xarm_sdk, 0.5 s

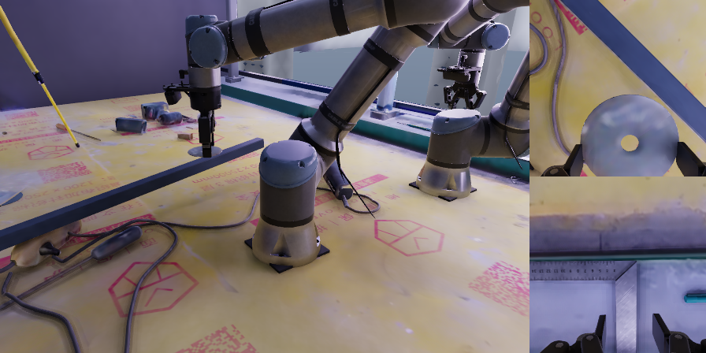R 155 -579 151, 0 0 -100, 100 6 0, 47. L 281 335 153, 0 0 -100, 86 -51 0, 87. Camera -581 729 477, 77 -51 -39, -55 -84 0
right.set_servo_cartesian([154.7, -579.1, 151.1, 179.8, 0.0, 93.5])
right.set_gripper_position(458)
left.set_servo_cartesian([280.8, 335.2, 152.7, -179.8, 0.0, 59.1])
left.set_gripper_position(843)

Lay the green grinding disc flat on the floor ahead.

right.set_servo_cartesian([154.8, -579.3, 151.3, 179.8, 0.0, 93.5])
right.set_gripper_position(459)
left.set_servo_cartesian([368.0, 155.3, 151.8, -179.8, 0.0, 53.0])
left.set_gripper_position(681)
